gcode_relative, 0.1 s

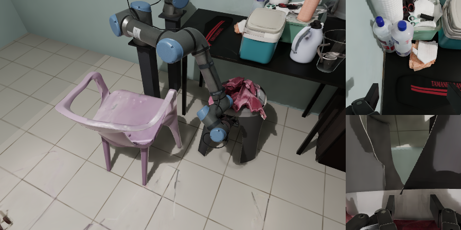R 653 -349 -289, 4 89 -46, -100 4 0, 48. L 370 264 447, 50 4 -86, 1 -100 -4, 87. Camera 755 -1327 787, -30 59 -75, 90 43 -3

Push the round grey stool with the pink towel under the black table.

T1 G91 G1 X0.8 Y7.2 Z0.6 A0.5 B-0.1 C-0.1 S47.9
